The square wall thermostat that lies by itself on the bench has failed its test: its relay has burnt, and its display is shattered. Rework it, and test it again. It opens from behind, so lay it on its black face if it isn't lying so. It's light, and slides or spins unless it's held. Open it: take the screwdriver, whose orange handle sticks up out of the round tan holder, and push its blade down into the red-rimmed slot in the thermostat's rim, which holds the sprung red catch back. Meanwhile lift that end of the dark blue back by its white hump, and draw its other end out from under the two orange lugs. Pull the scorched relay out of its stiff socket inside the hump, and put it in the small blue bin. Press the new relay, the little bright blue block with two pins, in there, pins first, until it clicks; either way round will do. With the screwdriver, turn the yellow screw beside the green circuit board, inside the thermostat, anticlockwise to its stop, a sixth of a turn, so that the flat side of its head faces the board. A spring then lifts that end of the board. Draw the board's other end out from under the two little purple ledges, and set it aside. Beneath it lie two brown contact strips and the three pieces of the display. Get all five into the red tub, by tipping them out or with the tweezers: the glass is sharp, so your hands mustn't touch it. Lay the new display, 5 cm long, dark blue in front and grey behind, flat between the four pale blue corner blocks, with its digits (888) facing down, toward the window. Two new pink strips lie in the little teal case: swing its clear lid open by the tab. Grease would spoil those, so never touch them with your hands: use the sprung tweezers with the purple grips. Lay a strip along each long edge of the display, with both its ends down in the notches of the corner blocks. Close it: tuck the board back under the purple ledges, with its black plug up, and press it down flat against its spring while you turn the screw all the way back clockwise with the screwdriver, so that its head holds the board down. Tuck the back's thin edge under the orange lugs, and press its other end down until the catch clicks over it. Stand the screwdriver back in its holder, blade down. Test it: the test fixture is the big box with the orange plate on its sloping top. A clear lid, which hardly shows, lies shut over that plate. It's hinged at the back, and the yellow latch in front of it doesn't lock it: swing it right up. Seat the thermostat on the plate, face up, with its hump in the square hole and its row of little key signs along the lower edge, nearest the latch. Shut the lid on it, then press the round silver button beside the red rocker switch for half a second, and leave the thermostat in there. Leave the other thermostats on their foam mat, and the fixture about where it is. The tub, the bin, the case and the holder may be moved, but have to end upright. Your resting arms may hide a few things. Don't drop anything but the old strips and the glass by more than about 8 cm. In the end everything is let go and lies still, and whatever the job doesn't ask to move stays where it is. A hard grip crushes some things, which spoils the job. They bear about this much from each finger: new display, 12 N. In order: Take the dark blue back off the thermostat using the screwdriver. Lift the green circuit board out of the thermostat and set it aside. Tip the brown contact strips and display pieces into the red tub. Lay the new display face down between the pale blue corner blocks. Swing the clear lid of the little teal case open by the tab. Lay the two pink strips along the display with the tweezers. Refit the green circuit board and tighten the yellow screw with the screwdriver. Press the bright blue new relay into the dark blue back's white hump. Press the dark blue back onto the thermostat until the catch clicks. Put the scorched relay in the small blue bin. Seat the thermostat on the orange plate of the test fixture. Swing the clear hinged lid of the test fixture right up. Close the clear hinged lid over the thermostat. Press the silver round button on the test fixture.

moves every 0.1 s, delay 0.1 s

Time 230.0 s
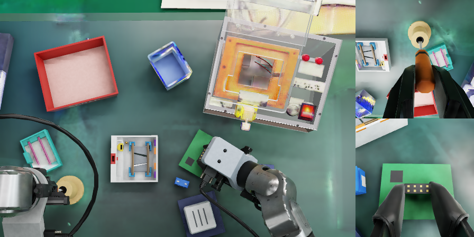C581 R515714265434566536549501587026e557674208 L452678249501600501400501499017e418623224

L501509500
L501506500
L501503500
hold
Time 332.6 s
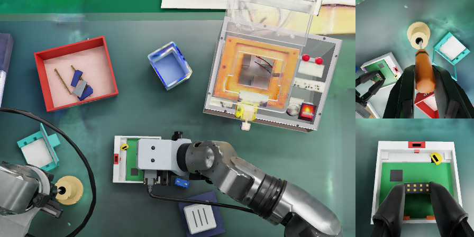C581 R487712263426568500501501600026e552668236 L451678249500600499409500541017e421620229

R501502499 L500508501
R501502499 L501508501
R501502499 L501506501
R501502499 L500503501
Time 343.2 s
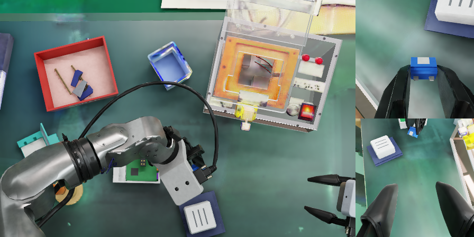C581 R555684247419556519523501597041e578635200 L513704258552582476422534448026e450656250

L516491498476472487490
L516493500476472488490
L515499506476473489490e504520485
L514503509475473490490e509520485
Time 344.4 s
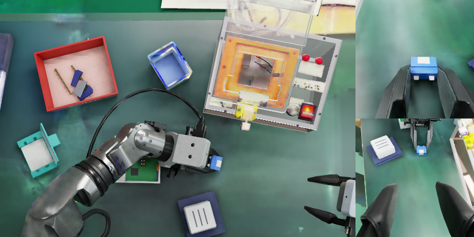C581 R555684247419556519523501597041e578635200 L522712262581555480477499403026e457669241

hold
hold
L500500499500501500514
L500500499500501500510
L500500499500501500509
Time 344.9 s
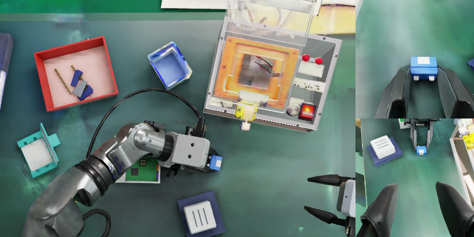C581 R555684247419556519523501597041e578635200 L522712262581555480477499403031e457669241

hold
hold
hold
L495486501
L490472502499499500500
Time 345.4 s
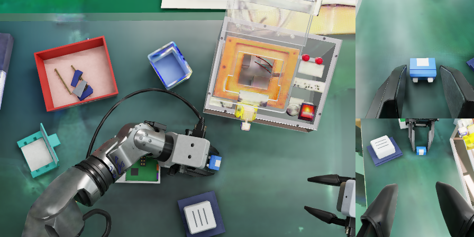C581 R555684247419556519523501597041e578635200 L521712262581555479476499403035e456668241

L479458502495497501500
L474451501490496501500
L472447494488492502500
L475444487488488502500
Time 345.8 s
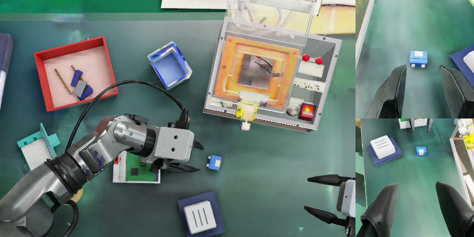C581 R555684247419556519523501597041e578635200 L512701263580557480481492402035e445664241

L486459468493482503500
L496475453497478504500
L505502447504478505500e491525458
L508519453509480507500e503531455
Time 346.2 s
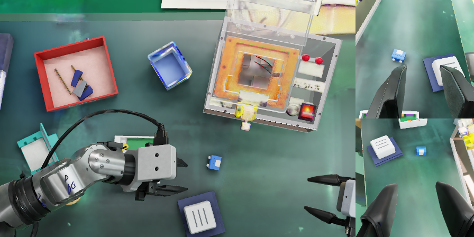C581 R555684247419556519523501597041e578635200 L507690252580559493504484401035e434662234

L508535462512482508500
L506543468514484510500
L504530478509491507500
L503513488506497503500
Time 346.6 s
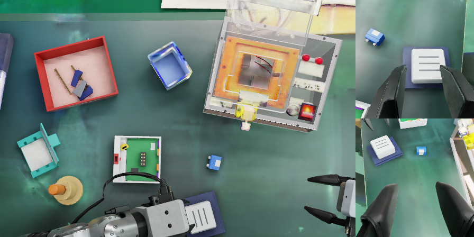C581 R555684247419556519523501597041e578635200 L509701239574565517526495403035e435671219

L500503496
L500502496
L499502496
L499502496
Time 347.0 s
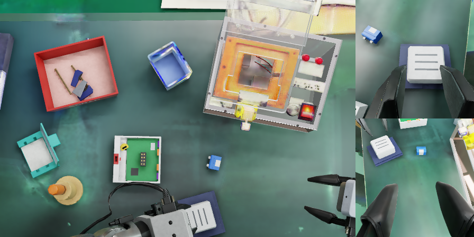C581 R555684247419556519523501597041e578635200 L510702238573565521527500404035e435672217

L500501496
L500500497
hold
hold
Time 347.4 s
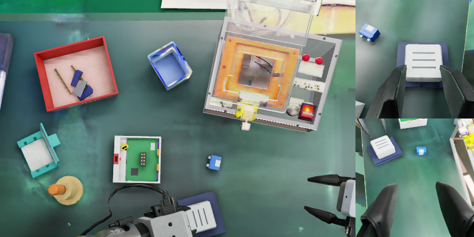C581 R555684247419556519523501597041e578635200 L510703237573566520527500404035e435672217

hold
hold
R487498498510500508500 L502505500499500500524
R475496496521501517500 L505509500499501500524
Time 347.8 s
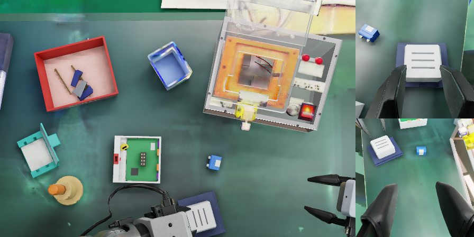C581 R555684247419555520523500597041e577637199 L510703237573566520527500404040e436672217

R466494493528501523500 L509517502499501500514
R464494492530500523500 L511521503
R464494491530499523500 L509519504
R464494490530499523500 L507514503
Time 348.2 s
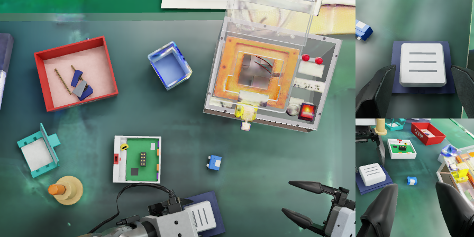C581 R544682247410524537531474592041e573649192 L512708237573566519527499404059e438674217

R476497491519498514500 L504507503
R487500493508498505500 L502502502
R495501495
R496501497
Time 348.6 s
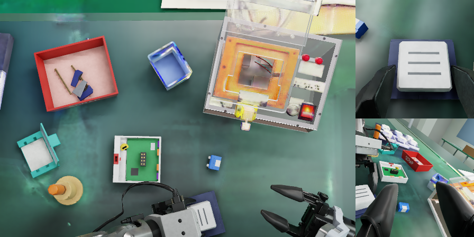C581 R537681246408502540536459584041e567660190 L513711237572566519527499404059e439674217

R496500498 L501499501
R497500498 L502499501
R497499499
R498499499
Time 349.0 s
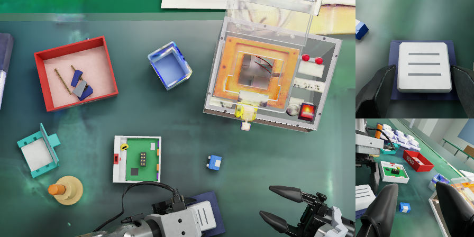C581 R537681246408502539535459584041e567660190 L513711237573566519527499404059e439674217

hold
hold
hold
L500500500500500500460
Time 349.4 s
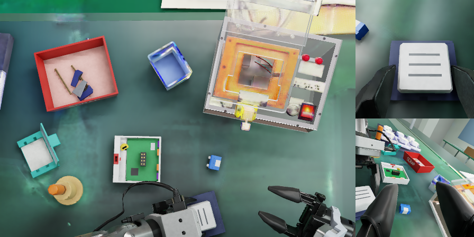C581 R536681246408501538534459584041e567660190 L514711237573566519526499404059e439674217

L500500500500500500460
L500500500500500500460
L500500500500500500460
L500500500500500500460
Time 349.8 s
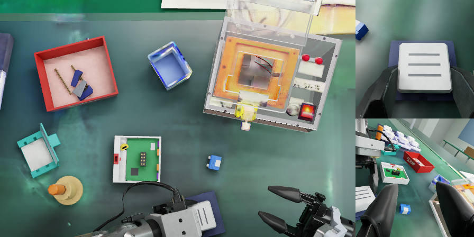C581 R536681246408501538534459584041e567660190 L514711237573566519526499404050e439674217

hold
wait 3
R500500500500500500479 L500484501499499498490
R500500500500500500479 L499468502498499496490
R500500500500500500488 L500462507491496484490
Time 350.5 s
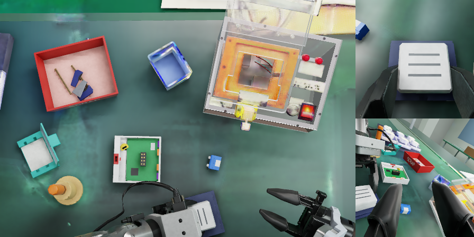C581 R536681246408501538534459585027e567660190 L513709238573566519526499404050e439674217

L499467511484493474490
L498472515479491468490
L499471519479490465490
Re504496504 L499470520479489465490
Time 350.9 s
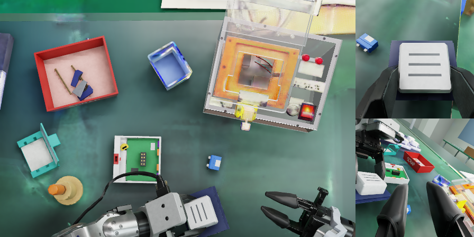C581 R536681246408501538534459585020e567660190 L513699240587548514529473408050e435673214

Re505496504 L497471520479489465490
R483502503504499503500 L496471520479489465490
R466503506507500506500 L495472520479489465490
R453505507509499507500 L494474520478489465490
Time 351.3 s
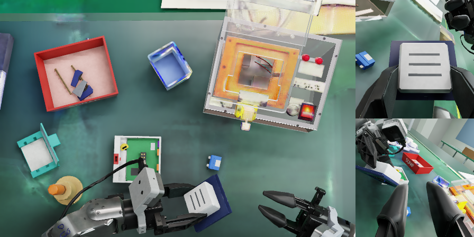C581 R533681247408498539537459583020e566661190 L513690246597516516522439424050e437674209

R450506506509499506500 L493474520478490465490e518509488
R466505504506498503500 L492475519478490466490e520509489
R483503500502498500500 L492476518478490466490
R496501498 L493484512485493478490
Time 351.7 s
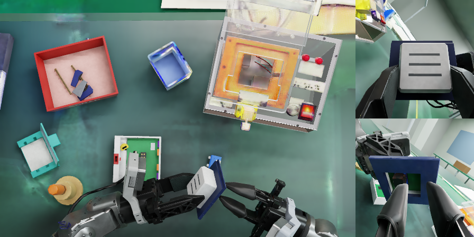C581 R520683250409488539540453579020e558670191 L512682252595483527501417445050e442677206

R498499499 L495492506492496489490
R498499499 L496497502498499497490
R498499499 L498498500
R498499499 L498498500
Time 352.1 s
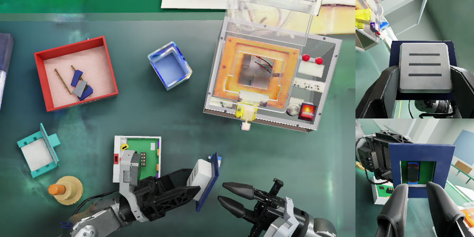C581 R519683250408489538539453579020e558670191 L511680254591475534493412453050e445678205

L498498500
L499498500
hold
hold
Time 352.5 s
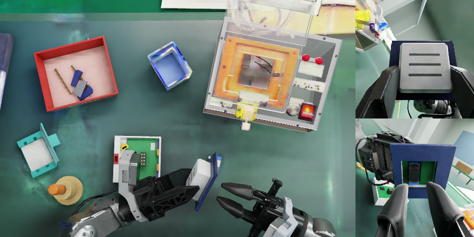C581 R519682250408488538539453579020e558670191 L511679254590474534492412453050e445678204

hold
R497502502500502502500
R493503504500504503500
R488502506499504503500
R485500506
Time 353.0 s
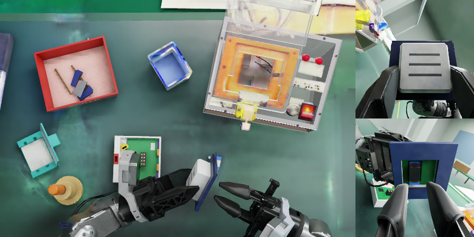C581 R517683250410487541542454578020e556671191 L511679254590474534492412453050e445678204

R485498506
R487498505
R492499503
R496499502
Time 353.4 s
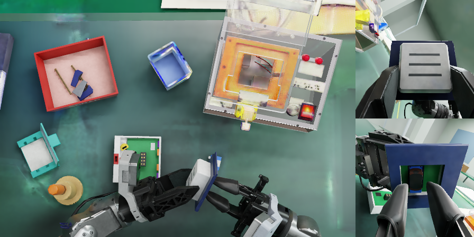C581 R513683252410487542543455578020e554672191 L511679254590474534492412453050e445678204

R498499501
R498499501
R499499500
hold
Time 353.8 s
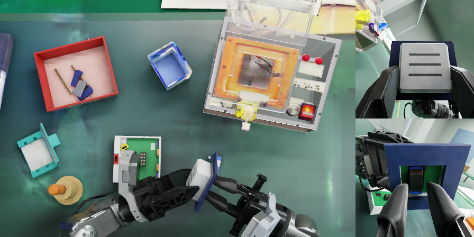C581 R513683252410487542543455578020e554672191 L511679254590474534492412453050e445678204

hold
R499499500501500500480
R500499500501500500480
R500499500501500500489
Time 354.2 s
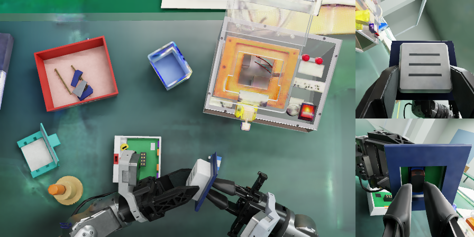C581 R512683252410486542543455578012e553673191 L511679254590474534492412453050e445678204

R500499500501499500489
R500499500500499500489
hold
hold
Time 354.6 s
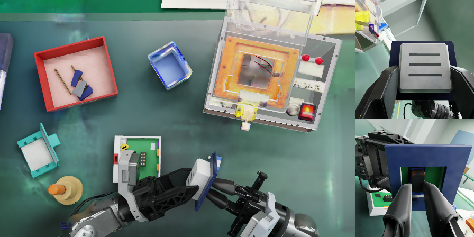C581 R512683253410486541542454578012e553673191 L511679255590473534492412453050e445678204

hold
hold
R503500499
R506501497
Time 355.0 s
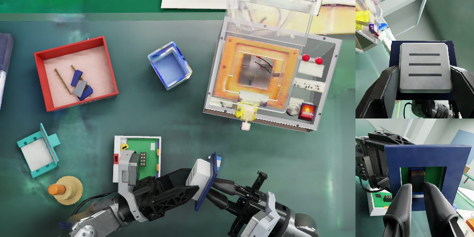C581 R512683252410486541542455578012e554673191 L511679254590473534492412453050e445678204

R509501497
R510501497
R512501497 L498500503
R513501498 L497500504
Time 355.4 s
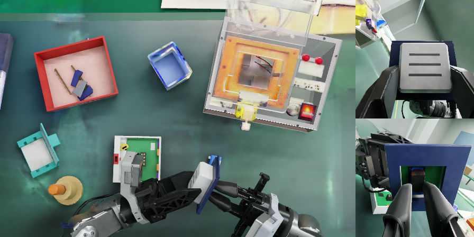C581 R514683251409486539540454579013e555672192 L512679253591473532490412454050e445678204

R524500497499503501490 L495500505
R535499496497503501490 L494500507501496501490
R533482511488500505490 L499502500
R527465528480499510490
